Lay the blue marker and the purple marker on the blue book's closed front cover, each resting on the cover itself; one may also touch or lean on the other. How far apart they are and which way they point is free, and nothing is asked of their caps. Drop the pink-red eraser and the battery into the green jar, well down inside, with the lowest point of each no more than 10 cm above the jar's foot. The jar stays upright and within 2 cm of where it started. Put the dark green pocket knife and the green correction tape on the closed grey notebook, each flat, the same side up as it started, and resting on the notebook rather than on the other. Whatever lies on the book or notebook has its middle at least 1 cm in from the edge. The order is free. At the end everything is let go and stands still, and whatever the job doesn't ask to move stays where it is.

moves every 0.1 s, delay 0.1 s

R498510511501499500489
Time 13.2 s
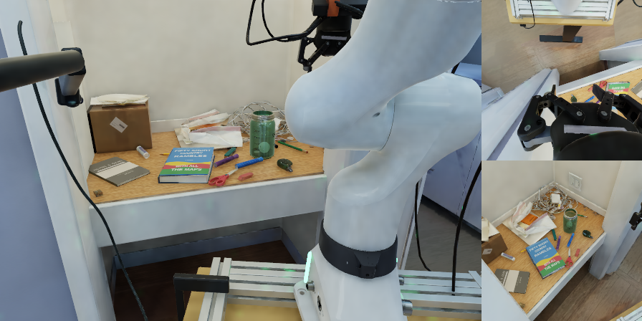C523 R552540451501600495400501505087e544453338

R496520522502498500489
R495522524502498500492
R493528529502497501500
R492530533502497501500
R491532537503496501500
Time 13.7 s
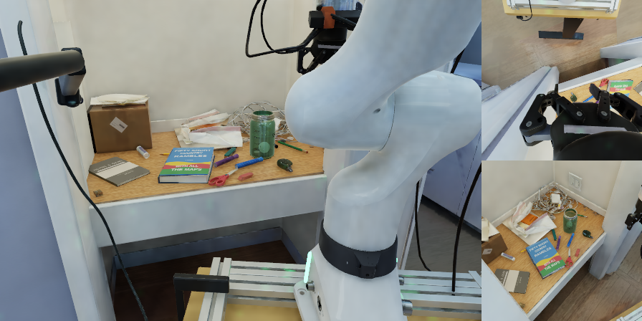C523 R551547459501600498400501504077e545451344

R491525530502497501500
R491525531502496501500
R491525534503496501500
R490527539503496501500
R491522532502497501500
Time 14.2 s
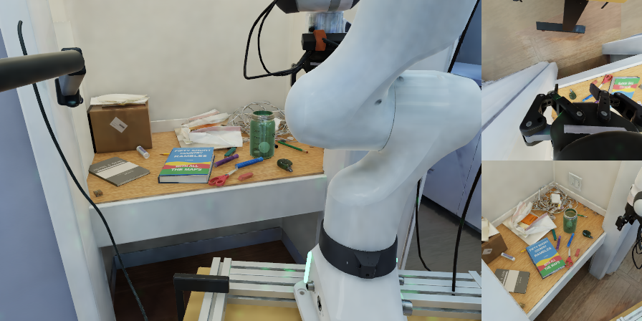C523 R549558469501600502400501501077e546449357

R491524534502496501500
R491525537503496501500
R491528541503496501500
R492523533502496501500
R492524535502496501500
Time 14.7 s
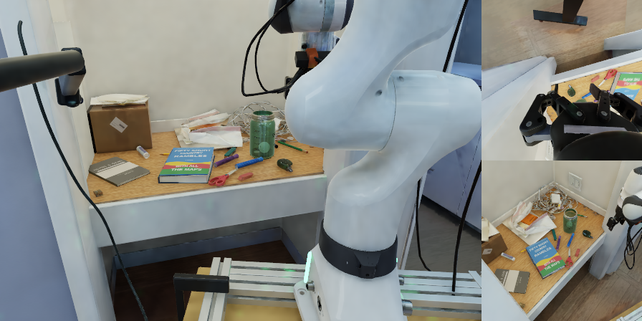C523 R546568480500600505400500498077e546449371

R492526537503496501500
R491529541504496501500
R492523533503496501500
R492525535502496501500
R492526537503496500500
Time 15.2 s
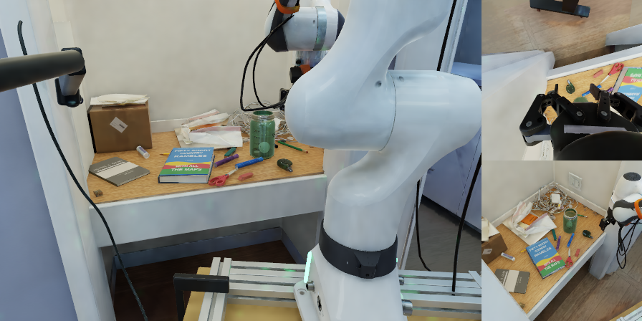C523 R544577490499600508400500495077e547452384

R492529542503495500500
R493524534503496500500
R494527535502496500500
R494528537503495499500
R493531540503495499500
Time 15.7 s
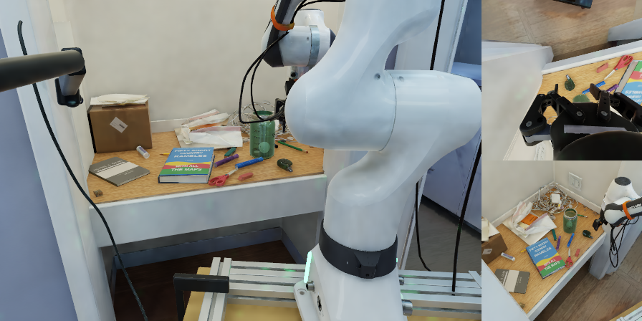C523 R542587501498599511400499493077e547456397

R494525534503496499500
R495525531503496499500
R496523528503496499500
R496521526502496499500
R497518524502497499500
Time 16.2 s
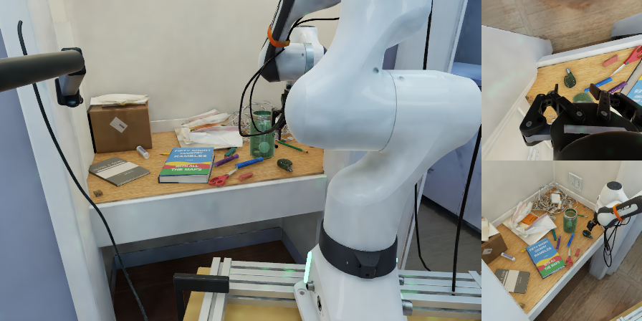C523 R540596510498599513400499490077e547462408

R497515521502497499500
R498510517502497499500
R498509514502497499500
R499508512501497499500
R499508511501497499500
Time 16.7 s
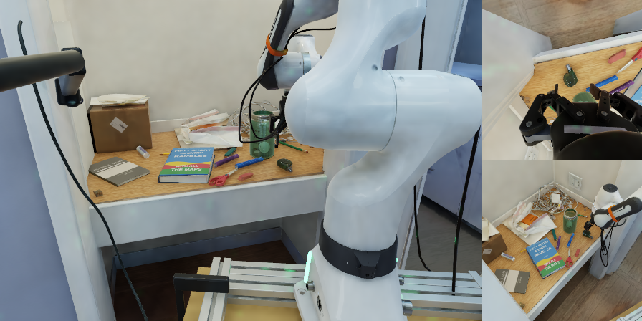C523 R539601514498599514401499489077e547466413

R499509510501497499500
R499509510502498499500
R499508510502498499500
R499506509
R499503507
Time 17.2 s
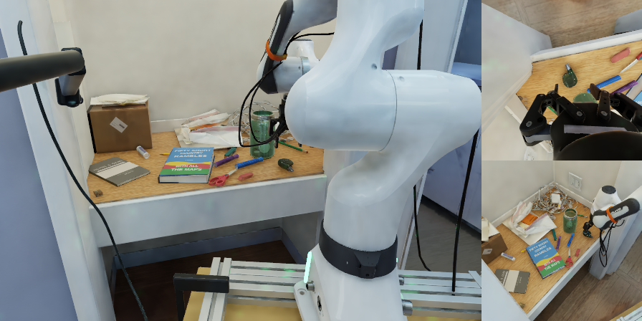C523 R539604516497599514401499489077e547467416

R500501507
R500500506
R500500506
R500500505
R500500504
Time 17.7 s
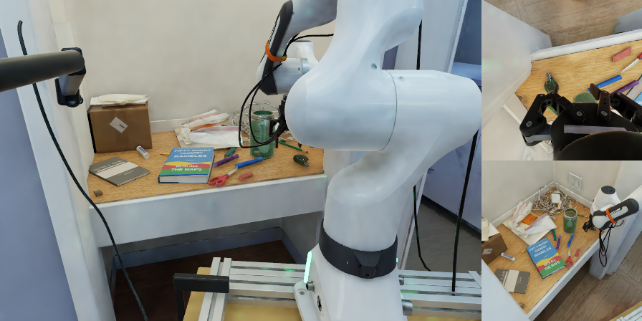C523 R539604517498599515401499488077e547468416

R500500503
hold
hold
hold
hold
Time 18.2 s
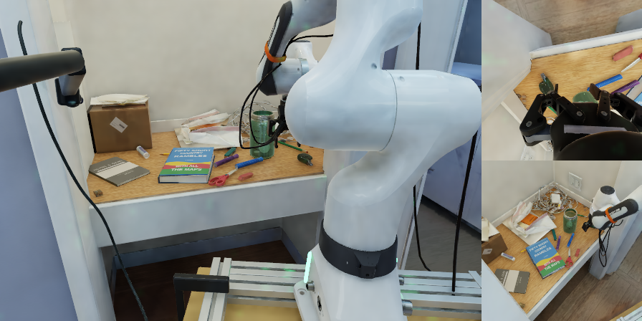C523 R539604518498599516401500487077e547468417

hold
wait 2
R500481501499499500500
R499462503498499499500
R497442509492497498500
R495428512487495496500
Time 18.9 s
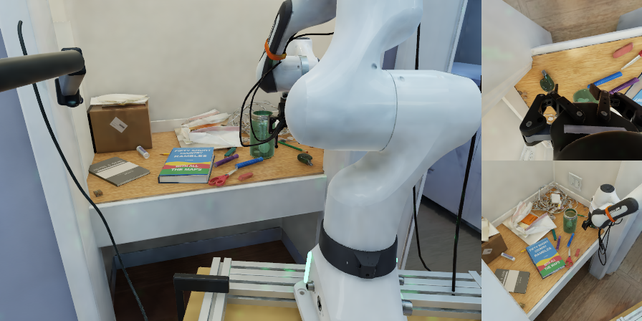C523 R539599520499599515401501486077e546468416

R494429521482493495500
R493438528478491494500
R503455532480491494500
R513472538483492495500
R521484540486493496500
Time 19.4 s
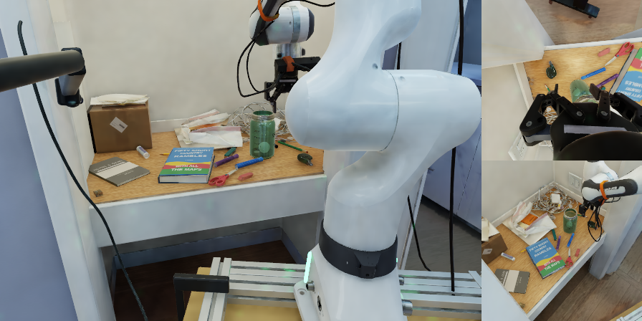C523 R538575527505600496403504477077e545469418

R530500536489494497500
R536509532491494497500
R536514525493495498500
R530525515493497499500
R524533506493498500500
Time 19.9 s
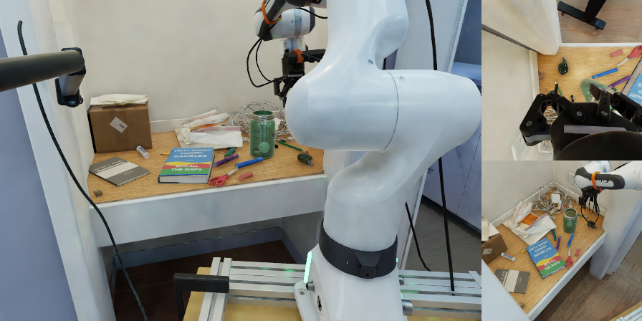C523 R550576539512598486405507468077e545485431

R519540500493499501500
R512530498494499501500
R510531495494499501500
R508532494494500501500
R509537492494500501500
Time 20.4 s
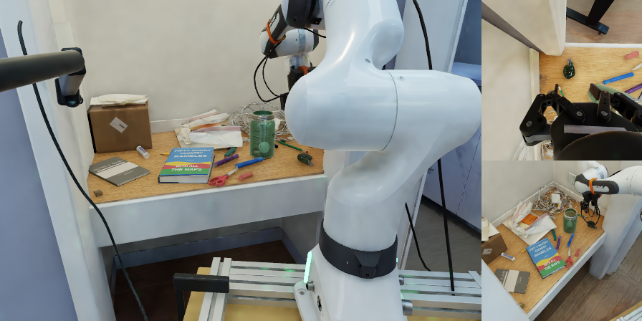C523 R555589539513597481406506467077e547494436

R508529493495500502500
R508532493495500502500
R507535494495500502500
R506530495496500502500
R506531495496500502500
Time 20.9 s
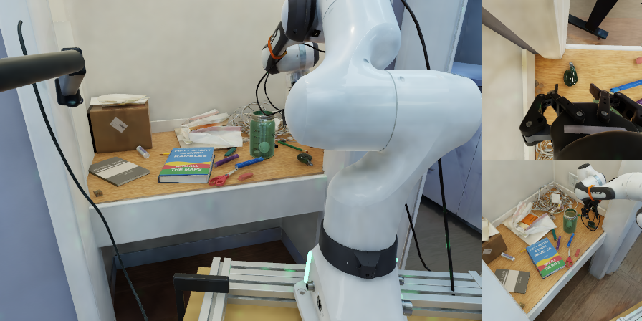C523 R557603535513596474406504466077e548501440

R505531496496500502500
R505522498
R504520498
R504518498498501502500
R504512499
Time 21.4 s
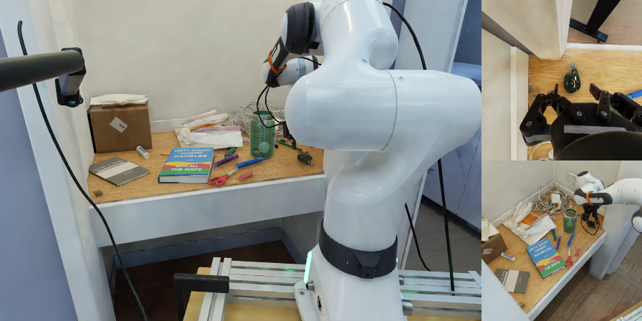C523 R558613533513595470406502466077e548507442

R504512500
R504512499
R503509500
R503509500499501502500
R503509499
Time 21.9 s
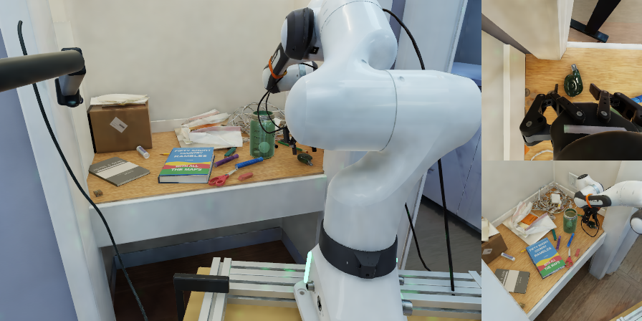C523 R558617533513594469406502466077e548509442

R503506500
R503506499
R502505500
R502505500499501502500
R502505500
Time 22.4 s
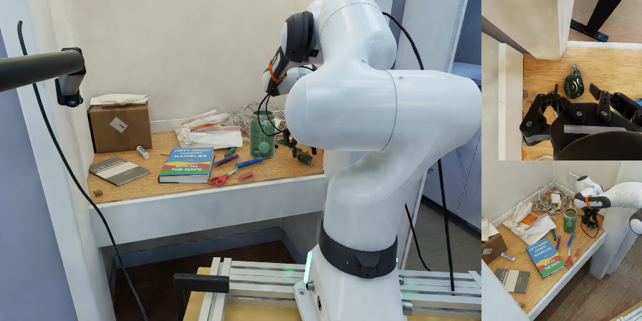C523 R558619532513594469406502466077e548511443

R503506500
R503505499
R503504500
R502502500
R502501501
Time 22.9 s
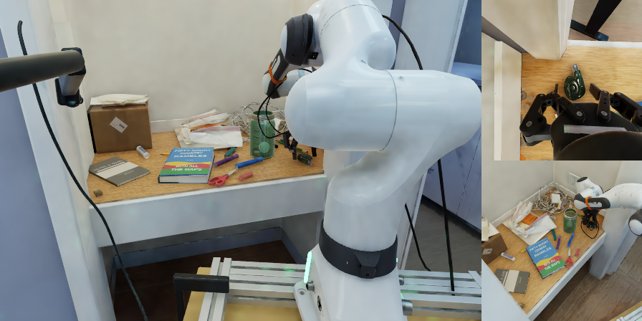C523 R558621532513594468406502466077e548512443

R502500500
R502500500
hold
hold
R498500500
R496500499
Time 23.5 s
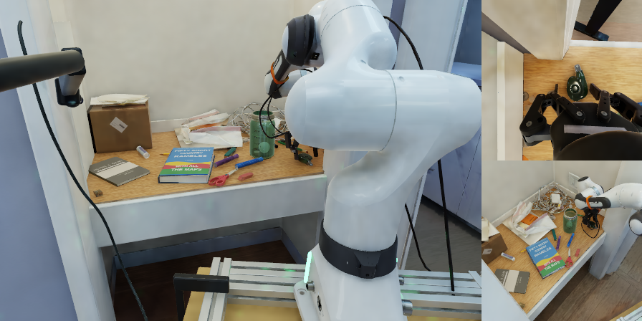C523 R560621532512594468406501467077e549512443

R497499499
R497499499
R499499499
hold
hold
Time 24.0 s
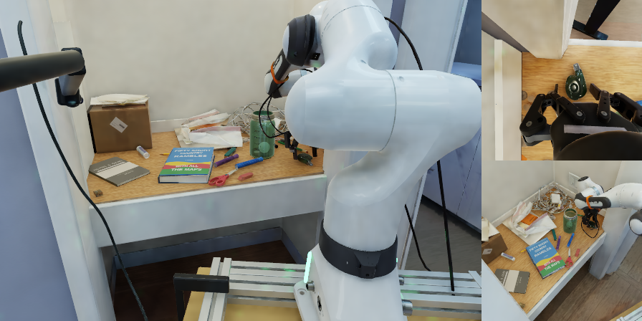C523 R559621532512594468406500467077e549513443

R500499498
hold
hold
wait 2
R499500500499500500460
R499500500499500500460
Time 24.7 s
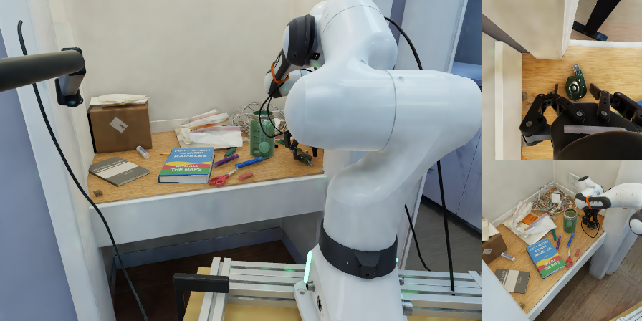C523 R559621532512594468406500467074e549513443

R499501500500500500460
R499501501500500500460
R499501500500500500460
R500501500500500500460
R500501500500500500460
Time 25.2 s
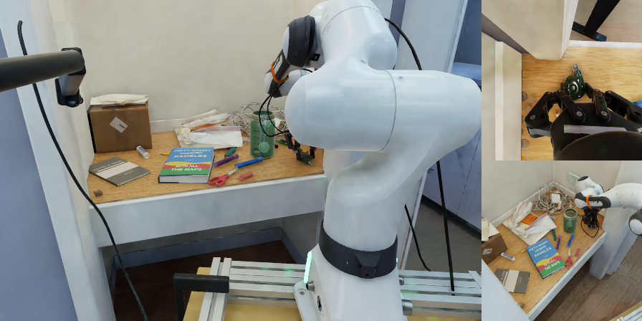C523 R559621532511594467406500467054e549513443

R500501500500500500460
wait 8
R500486503501500500490
R499471506503500500490
R497449509505500499490
R495429509506501499490
R489414508507504499490
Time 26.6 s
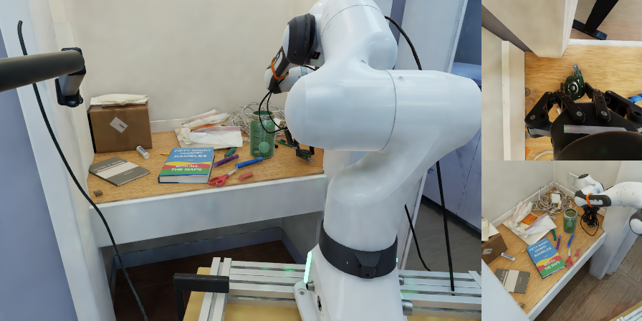C523 R558613536511595471406501467054e549509442

R484409503506506498490
R475412497506510498490
R467418493506514498490
R456428488506518498490
R449436485506522498490
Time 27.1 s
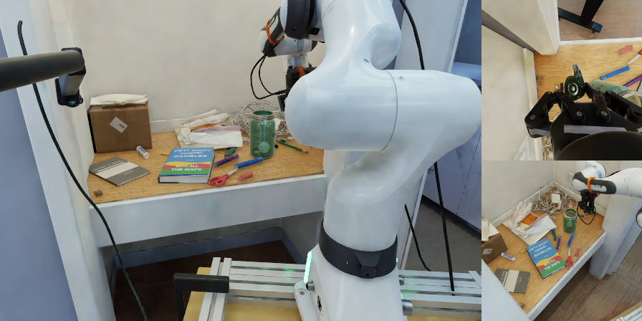C523 R548583541508598480403503478054e545496438

R449452482504522499490
R452465480503521499490
R457474479502521499490
R473483482501516499490
R473487482501516499490
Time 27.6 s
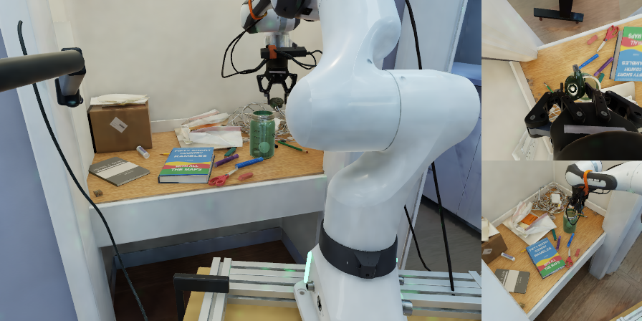C523 R528570539503599484400503501054e540488433

R470489483501517499490
R463489483501519500490
R457490483502520500490
R455491483502521499490
R457493483502521499490
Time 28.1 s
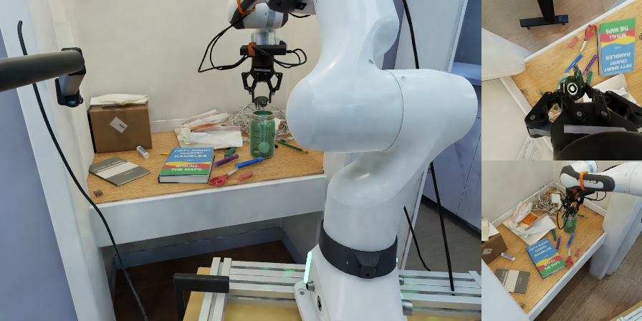C523 R513569535498599483402502521054e535485431

R457494484502521500490
R458495484502521500490
R459496485502521500490
R458497485502521500490
R458498485502521500490
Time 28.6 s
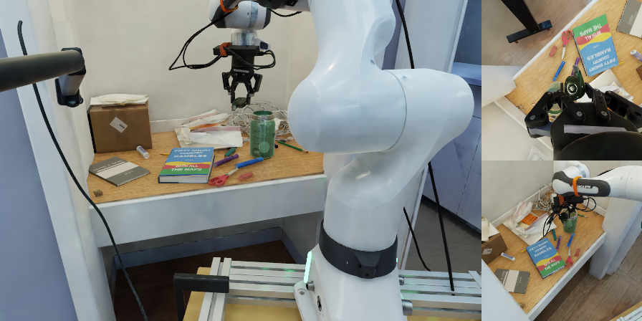C523 R495570532494598484410501543054e530484429

R458498485502521500490
R458499485502521500490
R458499485502521501490
R459500485502521501490
R459501484502521501490
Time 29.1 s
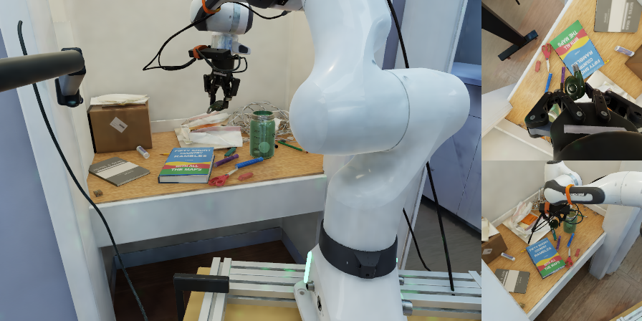C523 R476572528488598486422499563054e524484427

R459502484501521501490
R459502484501521501490
R459503485501521501490
R459505487501521501490
R459507488501521501490
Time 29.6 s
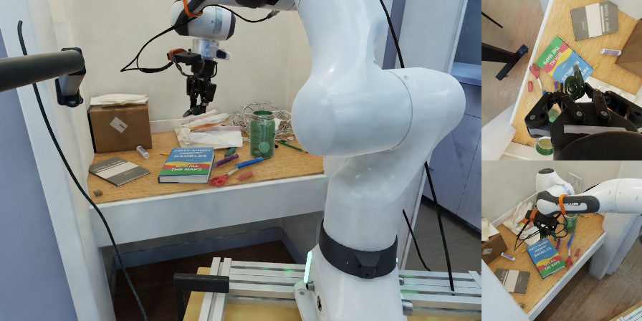C523 R458574524484598489439498579054e519484425

R458510489501521502490
R458512490501521502490
R458513491501521502490
R472509494501516501490
R472509494501516501490
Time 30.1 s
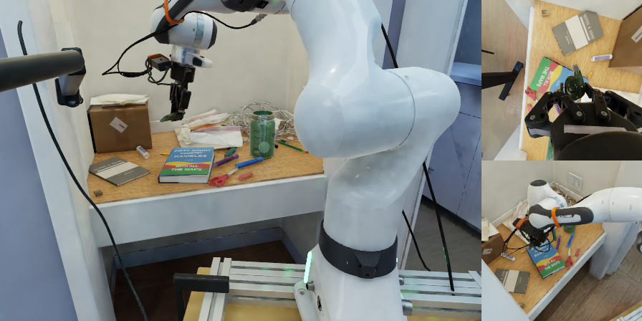C523 R441579520479597493457497590054e513486423

R470510495501517502490
R464511495501519503490
R472509496501515502490
R471511496501516502490
R469513497500517502490
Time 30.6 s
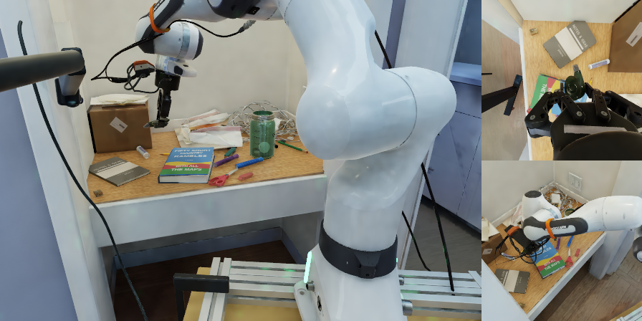C523 R428584517475597496473497596054e508489423

R464515497500519502490
R470512499501515502490
R468515500501515502490
R467517500501516503490
R464520500501517503490
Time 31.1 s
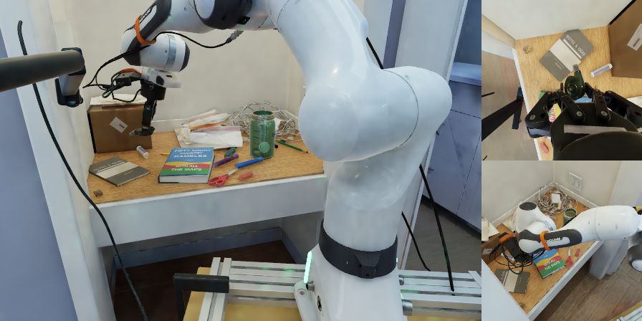C523 R416590514472596498490499599054e503494422

R471517501501515502490
R471521502501514502490
R471524502500514503490
R469528503500515503490
R476522504501512503490
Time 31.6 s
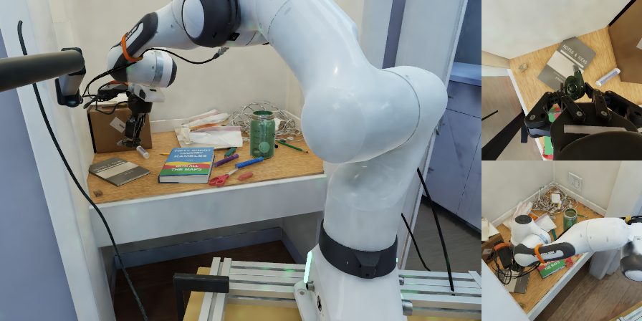C523 R404600512469595501505501600054e497502422

R479524505501511502490
R483523505501510502490
R485521506502509502490
R488519507502507502490
R490516506502506501490
